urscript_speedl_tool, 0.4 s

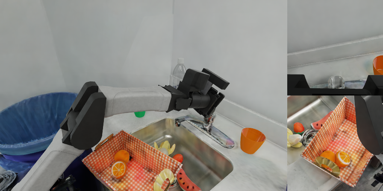R 245 369 529, 76 37 54, 50 21 -84, 33. Camera 515, -2 49 87, 100 4 0

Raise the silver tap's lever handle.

speedl(in_tool([0.000, 0.001, 0.000, 0.00, 0.00, 0.01]), a=5)
rq_move(162)
